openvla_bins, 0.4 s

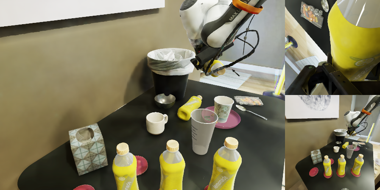R 318 -133 854, 48 51 71, -83 52 18, 61. Camera 564, -5 -89 -46

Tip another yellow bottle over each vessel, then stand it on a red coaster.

104 139 90 149 140 156 62
